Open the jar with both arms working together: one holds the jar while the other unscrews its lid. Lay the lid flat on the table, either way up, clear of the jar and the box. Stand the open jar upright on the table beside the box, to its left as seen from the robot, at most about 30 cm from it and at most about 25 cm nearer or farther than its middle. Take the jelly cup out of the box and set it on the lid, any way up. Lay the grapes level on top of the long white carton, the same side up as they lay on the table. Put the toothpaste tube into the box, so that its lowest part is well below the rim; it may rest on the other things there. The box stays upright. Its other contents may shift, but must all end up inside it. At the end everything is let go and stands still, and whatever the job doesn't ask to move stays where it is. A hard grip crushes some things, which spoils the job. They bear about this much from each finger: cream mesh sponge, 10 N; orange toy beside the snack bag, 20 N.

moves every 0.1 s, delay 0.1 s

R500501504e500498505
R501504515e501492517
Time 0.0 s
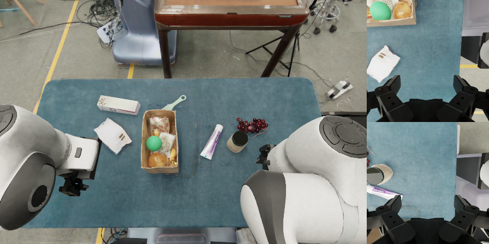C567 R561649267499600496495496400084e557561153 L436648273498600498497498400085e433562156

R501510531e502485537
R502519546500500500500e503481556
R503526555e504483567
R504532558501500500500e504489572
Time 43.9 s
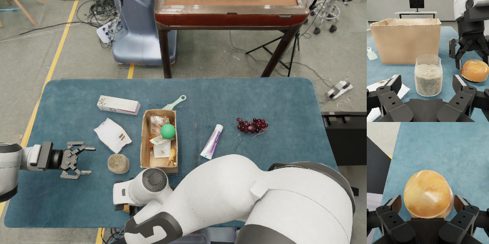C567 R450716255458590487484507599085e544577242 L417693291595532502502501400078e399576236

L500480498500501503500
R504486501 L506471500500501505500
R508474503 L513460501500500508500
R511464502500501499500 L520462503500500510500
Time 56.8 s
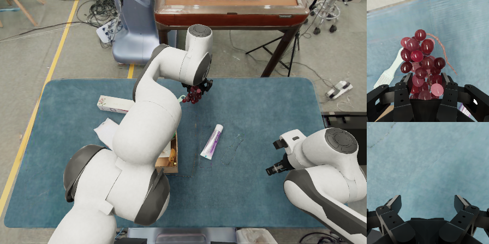C567 R597696283500600499594500535085e601565188 L517693368501600500598499480045e471608259

L469498505500482502490
L467499506501482502490
L468498506501482502490
L468497505501482502490
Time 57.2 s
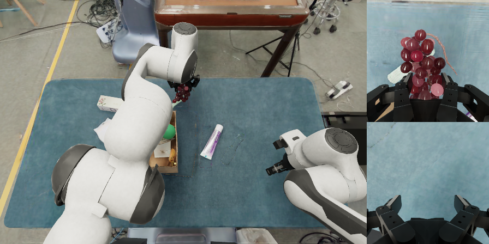C567 R597696283500600499594500535085e601565188 L503693370497600500600503507045e468605259

L468497506501482502490
L468498506501482502490
L468499506502482502490
L468499506502482502490
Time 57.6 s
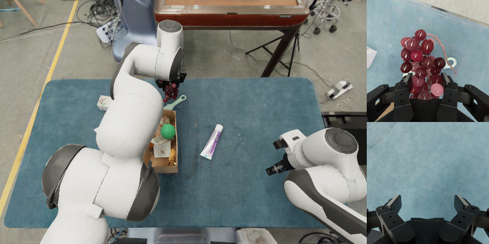C567 R597696283500600499594500535085e601565188 L489693373493600500594506534045e466603259

L469498505502482502490
L468497504502482502490
L468497503502482502490
L468498499502482502490
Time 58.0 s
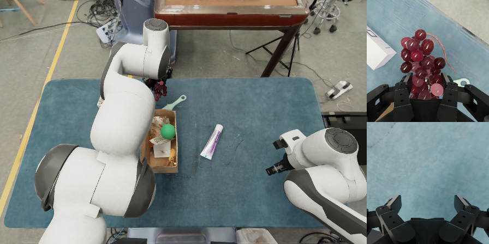C567 R597696283500600499594500535085e601565188 L475692376490599501580508559045e464601259

L469498497503482502490
L470498493503482502490
L470498489503482502490
L470498487503482502490
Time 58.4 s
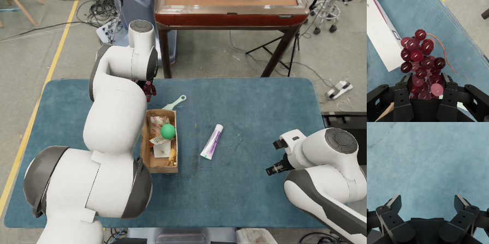C567 R597696283500600499594500535085e601565188 L461692374486599501561508579045e463598258

L470497486504482502490
L470497486504482502490
L473498487503484502490
L484499491502490501490
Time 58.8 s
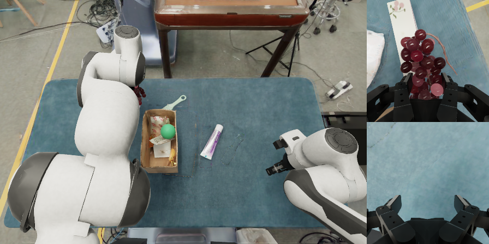C567 R597696283500600499594500535085e601565188 L446692368482598501534505594045e463592254

L488498494502492501490
L488498494502492501490
L486498493502492501490
L489498494502493500490
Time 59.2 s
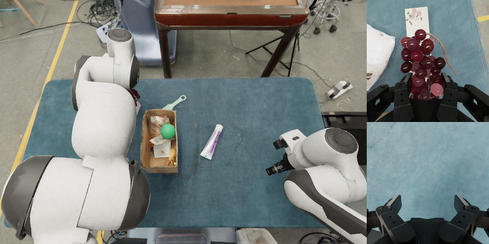C567 R597696283500600499594500535085e601565188 L440692366480598502523503597045e463590253

L494498496502495500490
L495498497501496500490
L494498497501496500490
L494498496501496500490
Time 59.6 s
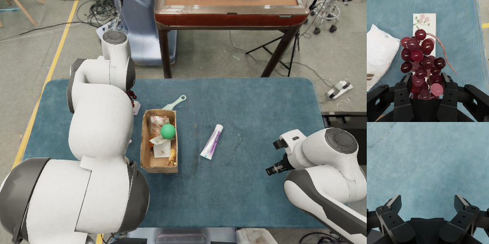C567 R597696283500600499594500535085e601565188 L438692365479598502517502598045e463589252

L494498496501497500490
L495499497501497500490
L498499499
hold
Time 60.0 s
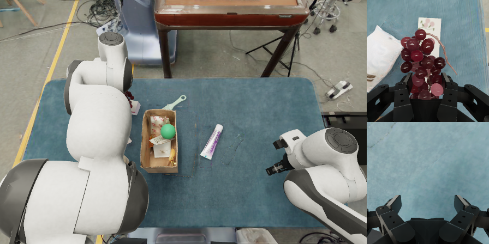C567 R597696283500600499594500535085e601565188 L435692364479598502513501599045e463588251

L501498500
hold
hold
hold
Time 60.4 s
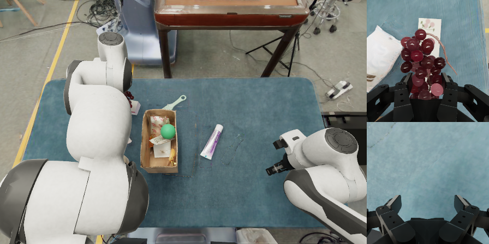C567 R597696283500600499594500535085e601565188 L435691364479598502513500599045e463588252

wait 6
L494509502
L489518505
L490517506
L493514506
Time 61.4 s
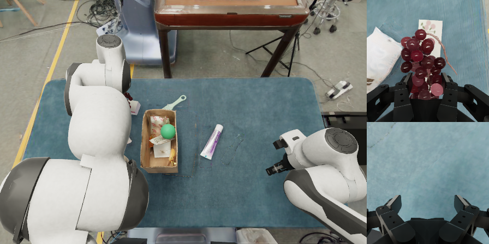C567 R597696283500600499594500535085e601565188 L432695364479598502512501599045e463590253

L496510505
L493512505
L493514505
L497509504
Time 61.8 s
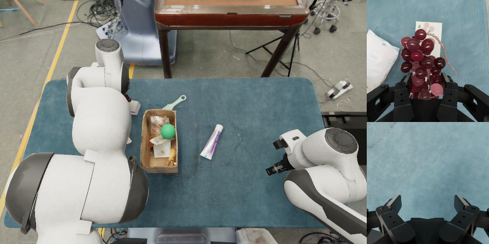C567 R597696283500600499594500535085e601565188 L430700365479598502512501599045e462593255

L499506503
L499507503
L499509503
L499510503
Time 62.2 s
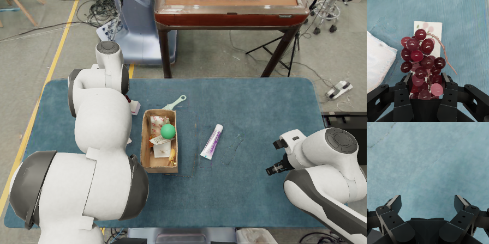C567 R597696283500600499594500535085e601565188 L429703366479598502512501599045e462594256

L500507502
L499503502
L500501502
hold
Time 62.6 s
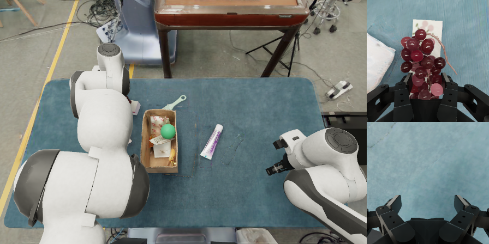C567 R597696283500600499594500535085e601565188 L429705366479598502512501599045e462596257

hold
hold
hold
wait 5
R491502507498504501500 L500500500500500500533
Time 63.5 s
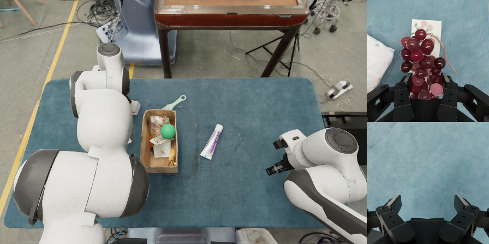C567 R597696283500600499594500535085e600565189 L429705366479598502513500599045e462596257

R481503514496508502500 L500499500500500500533
R473504521494510502500 L500499500500500500533
R473504522494511501500 L500499500500500500525
R475506521494512502500 L501487499500500500515
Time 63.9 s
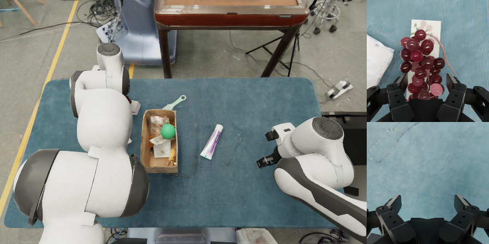C567 R589697289497600494597504524085e600566197 L429705366479598502513500599068e462595257

R475506520494512502500 L502474499500500500506
R475505519494511502493 L501463493
R477505518494510501493 L499463487499499499500
R484504513495507501495 L498476487
